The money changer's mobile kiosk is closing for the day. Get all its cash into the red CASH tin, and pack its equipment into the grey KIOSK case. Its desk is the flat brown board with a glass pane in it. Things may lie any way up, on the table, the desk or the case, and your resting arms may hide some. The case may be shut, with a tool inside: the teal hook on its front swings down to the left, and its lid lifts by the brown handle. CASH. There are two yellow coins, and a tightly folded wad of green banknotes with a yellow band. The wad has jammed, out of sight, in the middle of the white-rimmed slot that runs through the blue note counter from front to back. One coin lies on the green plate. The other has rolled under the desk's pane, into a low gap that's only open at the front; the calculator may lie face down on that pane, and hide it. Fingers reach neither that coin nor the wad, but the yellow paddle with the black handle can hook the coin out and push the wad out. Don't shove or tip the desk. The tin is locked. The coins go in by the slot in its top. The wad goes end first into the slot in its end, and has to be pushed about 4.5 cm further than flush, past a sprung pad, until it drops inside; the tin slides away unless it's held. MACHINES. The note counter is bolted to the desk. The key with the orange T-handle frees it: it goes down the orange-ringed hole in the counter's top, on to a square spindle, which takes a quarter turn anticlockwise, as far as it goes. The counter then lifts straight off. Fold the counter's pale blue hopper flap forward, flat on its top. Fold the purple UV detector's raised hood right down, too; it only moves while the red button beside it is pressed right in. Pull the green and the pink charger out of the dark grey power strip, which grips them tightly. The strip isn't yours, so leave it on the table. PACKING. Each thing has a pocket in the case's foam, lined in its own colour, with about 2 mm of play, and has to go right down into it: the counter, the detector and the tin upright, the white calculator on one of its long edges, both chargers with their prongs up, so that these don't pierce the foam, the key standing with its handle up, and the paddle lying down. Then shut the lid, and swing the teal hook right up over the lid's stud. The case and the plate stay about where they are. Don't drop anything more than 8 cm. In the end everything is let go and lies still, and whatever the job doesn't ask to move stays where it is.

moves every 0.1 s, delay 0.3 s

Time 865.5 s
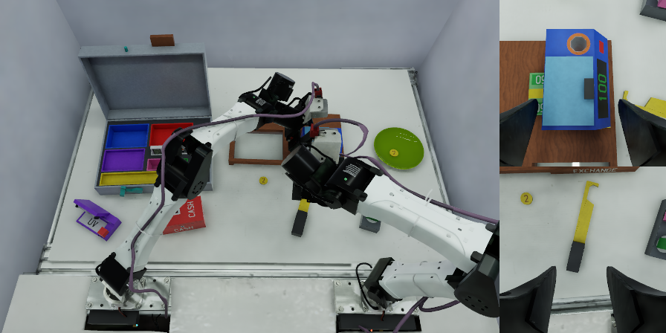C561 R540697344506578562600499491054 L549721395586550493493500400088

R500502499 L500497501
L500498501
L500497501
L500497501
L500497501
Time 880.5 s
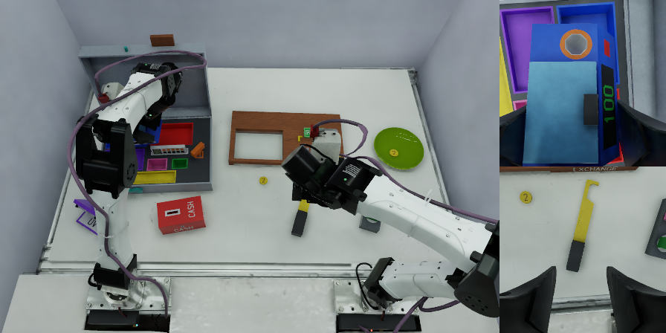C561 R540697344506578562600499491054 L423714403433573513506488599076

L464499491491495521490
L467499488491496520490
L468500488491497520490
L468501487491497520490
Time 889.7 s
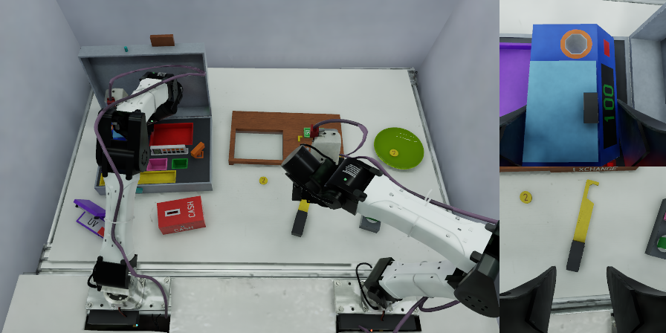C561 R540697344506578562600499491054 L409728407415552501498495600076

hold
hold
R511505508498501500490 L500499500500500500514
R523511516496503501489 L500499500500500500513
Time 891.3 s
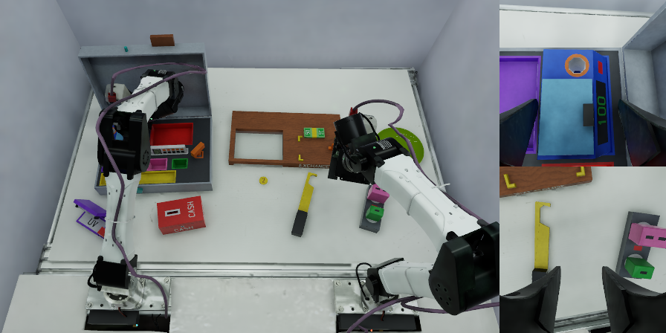C561 R566709360512587547597499477044 L408724407412547502500497600088

R519508525498499504500 L510476497501509495500
R517505527500498504500 L511481498500511495500
R518503529500498504500 L511486495498513496500
R525507534499500505500 L512484493497516496500
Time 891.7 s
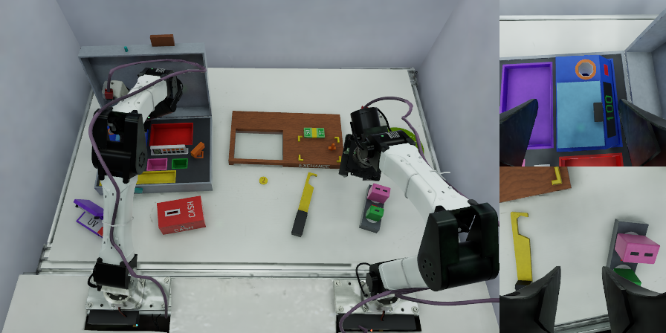C561 R575716364512591539597498474044 L409716404412548507507498600088

R520505528499500504500 L511485498500513495500
R519507526499499504500 L512481500501514495500
R520506527499499504500 L512482500501515495500
R526508532498500504500 L513484496498518496500
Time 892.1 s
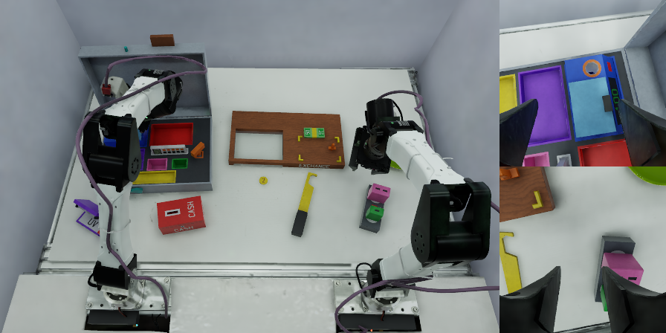C561 R583719370511593535596499472044 L411711400414548515518503598088

R522507525498501503500 L512488499500515496500
R522508523498500503500 L513490501500515495500
R522508522497500504500 L514494501500516494500
R528510527496501504500 L515498497498518494500
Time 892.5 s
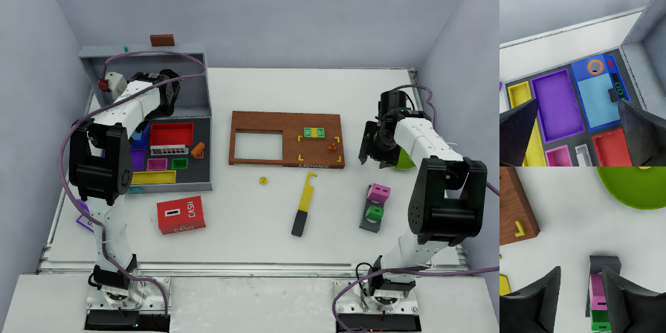C561 R591723378511594531595499469044 L412704397416548524531506595088

R523508519496501504500 L515499501499516494500
R522510516495501504500 L517500503500517493500
R521509515494500504500 L518505503500518492500
R527511522494501504500 L519510499498520492500
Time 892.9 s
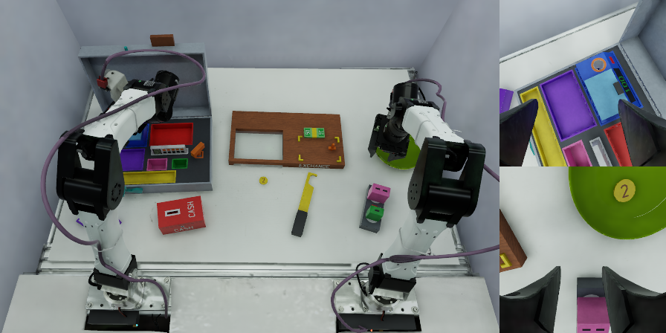C561 R600727385510595528594500467044 L413700394418548532542510590088

R521510515495501504500 L518508503500517491500
R522511512493502504500 L520505505501519491500
R521510512493501504500 L522506504500521491500
R522509517494501504500 L522509502499522492500
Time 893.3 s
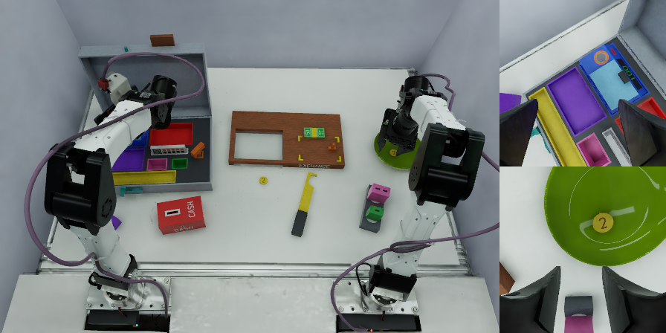C561 R609731392510597524593499465044 L414700390423549540553514584088

R515508508495501504500 L525506501499525492500
R505504497495500504500 L526505500499528492500
R497499494496499504500 L528506498498532492500
R495496497498499504500 L529505498498534492500
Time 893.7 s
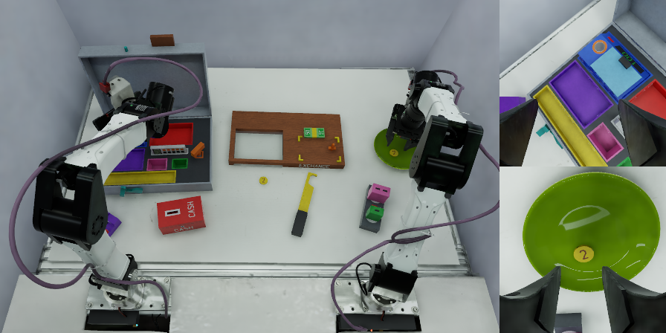C561 R617735398510598520593498462044 L416700387429552548564517575088

R496496499499499503500 L530504499498535492500
R496498499499499503500 L531504499498535492500
R496499499 L532504499497536492500
R497500500 L532504498497536492500
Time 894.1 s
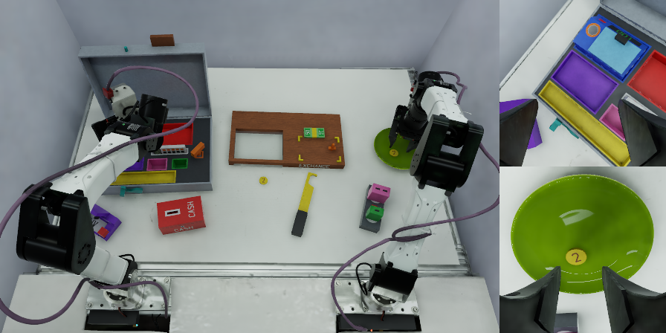C561 R617735396508598517593499462044 L419701381443556560579520557088

L532504497497537492500
L532505496497537493500
L532505495498537493500
L531504495498537493500
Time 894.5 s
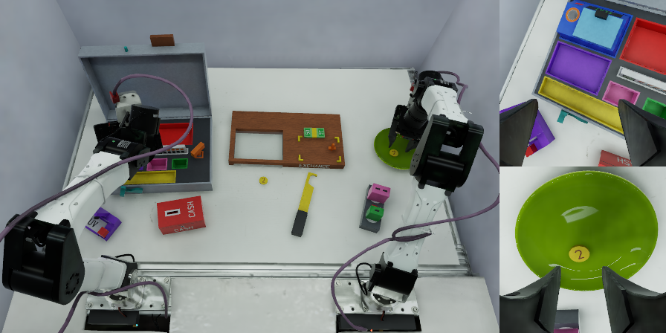C561 R616735396506598516593500463044 L424701376461562568592521533088

L531504493497537493500
L532504492497537493500
L532506489496537494500
L533508487495538494500
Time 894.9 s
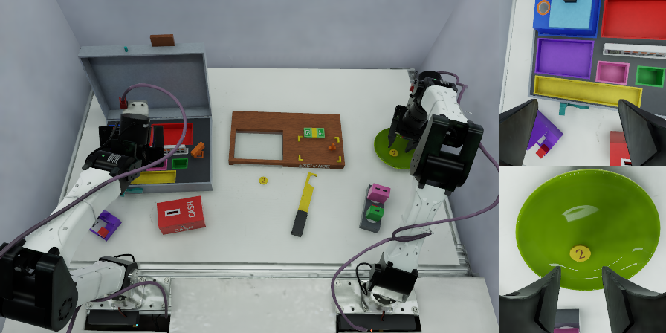C561 R616735396506599516593501463044 L428701371481566573598521506088

L532507486495538494500
L532506485495538493500
L533505484495538493500
L534504483496539492500
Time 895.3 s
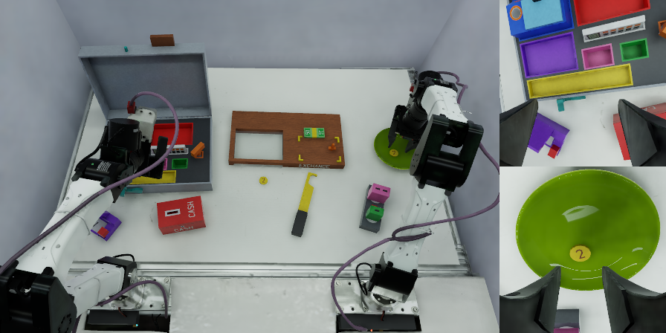C561 R616735396506599516593501463044 L432701366500571571596520480088

L534502484497539492500
L534499485498538491500
L534496485498538491500
L534493486499538490500
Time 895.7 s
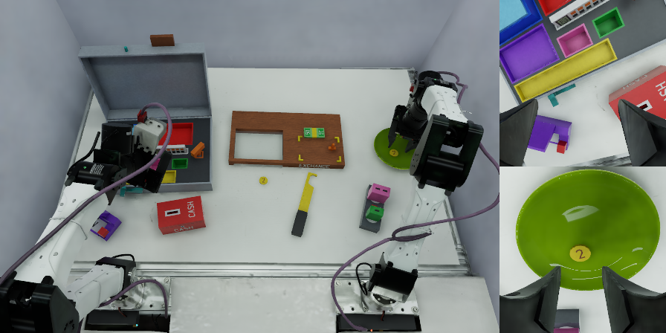C561 R616735396506599516593501463044 L435704359518577561587517453088

L534497487499538490500
L534505486499537489500
L534518484498537489500
L534526483498537489500
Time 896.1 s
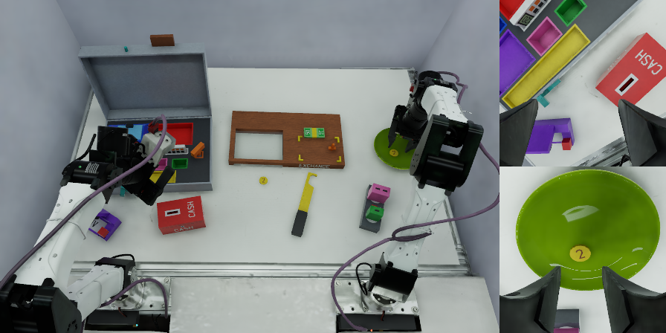C561 R616735396506599516593501463044 L439704353533581548571512430088

L533535482497536488500
L532536482497534488500
L530526487499528487500
L529520492501524487500
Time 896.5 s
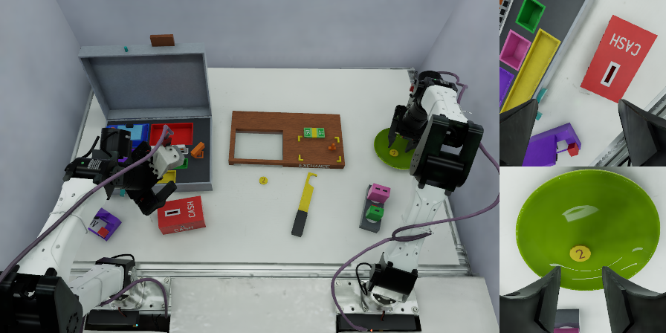C561 R616735396506599516593501463044 L443711348544585531548507413088

L529516495502520486500
L529516495502518486500
L528514497502515486500
L526509501503513486500
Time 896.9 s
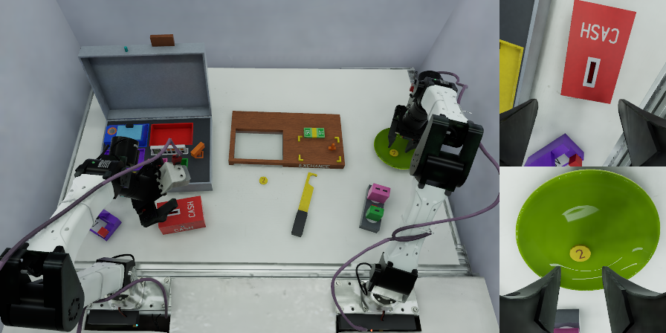C561 R616735396506599516593501463044 L445720343548586516531501405088

L526507503504510486500
L525507504504508486500
L525507503504507486500
L525507504503507486500
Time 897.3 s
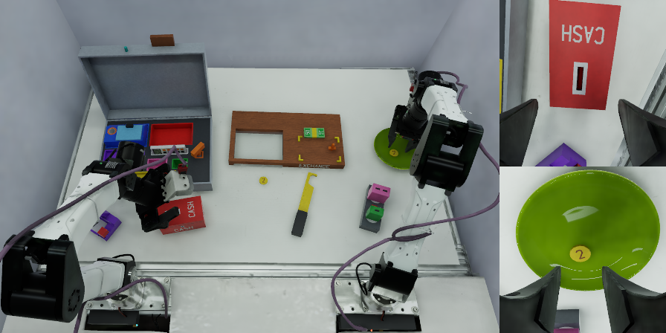C561 R616735396506598516593501463044 L446724341549587511523499403088

L525508504503506486500
L525506503503506486500
L524503502503506486500
L523499503503505486500
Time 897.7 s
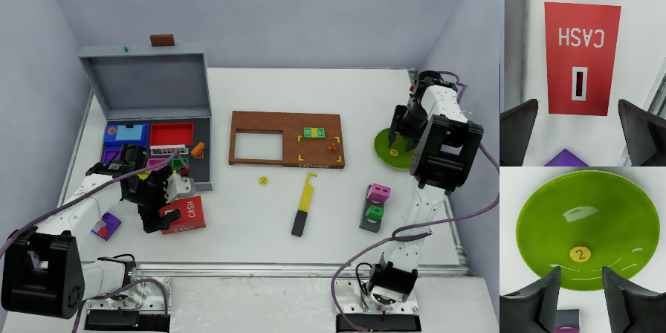C561 R616735396506598516593501463044 L447727342549586510521499402088

L522499503502505486500
L522499502502505486500
L522499502502505486500
L521498501502504487500
